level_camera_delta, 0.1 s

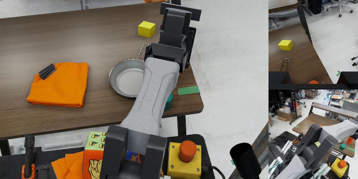R 109 723 627, 22 60 77, 96 0 -27, 30. Camera 819, 0 81 58, 100 0 0

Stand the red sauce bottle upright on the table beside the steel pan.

R502510495496501502496
